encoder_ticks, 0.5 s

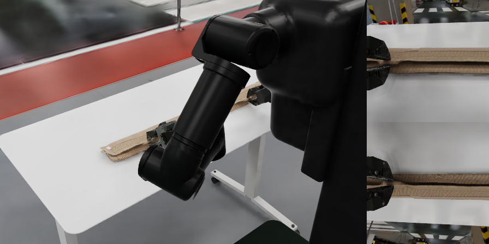R joints 25 -44 18 -121 55 33 19, 412 -309 32, 81 -1 -59, 59 0 81, 9. L joints -1 40 -57 -121 -62 62 -24, 419 175 32, 81 0 -58, -58 0 -81, 9. Camera -517 799 807, 66 -54 -53, -64 -77 0
2329,1549,2256,669,2679,2426,2267,9,2035,2504,1396,668,1337,2754,1780,9

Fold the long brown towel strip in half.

2400,1526,2222,606,2676,2439,2257,34,2061,2531,1381,609,1298,2788,1758,34
